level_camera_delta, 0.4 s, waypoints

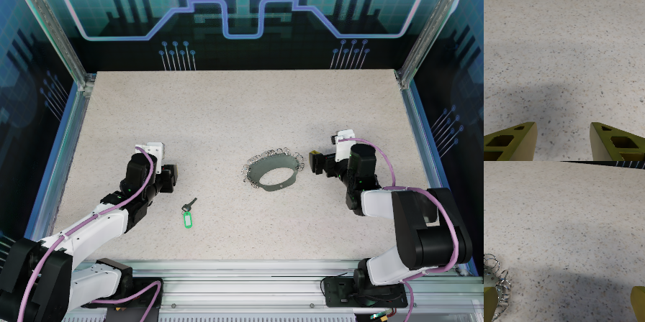R 253 867 539, -18 47 86, 98 -2 21, 95. L -224 850 474, 11 61 78, 99 -8 -7, 40. Camera 953, -1 86 50, 100 1 0

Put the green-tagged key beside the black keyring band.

L554495371435486510501
